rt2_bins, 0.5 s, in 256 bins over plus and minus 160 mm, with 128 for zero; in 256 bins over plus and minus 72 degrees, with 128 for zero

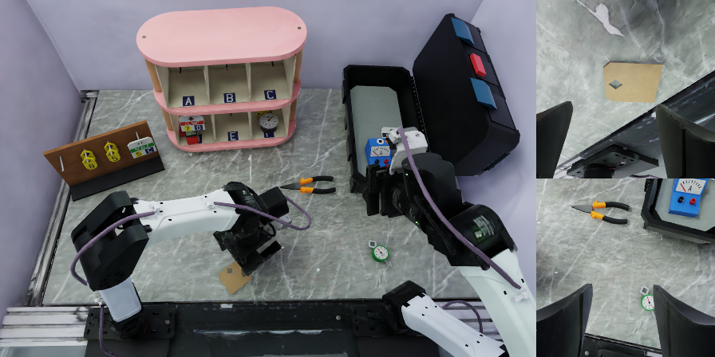R 202 -232 283, 80 16 -58, 20 -98 0, 54. L 140 63 59, 4 -3 -100, -78 -63 -2, 75. Camera -185 13 961, 52 -3 -85, -2 -100 2

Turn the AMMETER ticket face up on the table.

0 128 128 128 128 128 128 96 126 126 128 128 128 127 32
